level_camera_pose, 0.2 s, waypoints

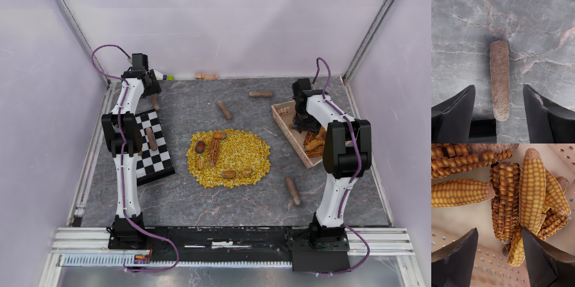R 333 892 551, 41 88 23, 83 -26 -48, 51. L -323 898 772, -13 80 58, 94 -8 33, 51. Camera 959, -3 87 49, 100 4 0
R583723388541588523583474452051 L419725443487580558594492533051

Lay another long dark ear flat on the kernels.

R583728386541589518584472453052 L419724443487580558594492533051
